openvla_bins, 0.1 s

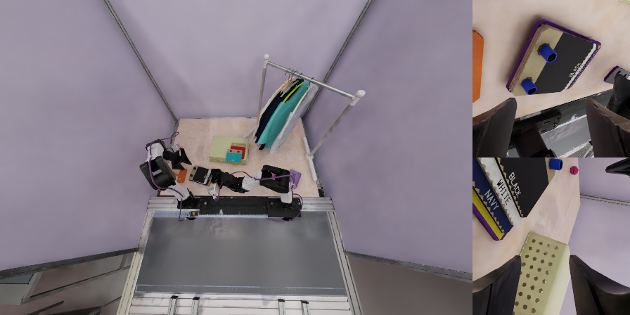R -149 105 940, -83 -14 54, -34 -63 -70, 50. L -344 54 952, 51 27 81, 80 -48 -35, 69. Camera 962, -3 -47 -88

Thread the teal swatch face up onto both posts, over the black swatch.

139 125 130 131 128 162 139 128 128 128 128 128 128 195
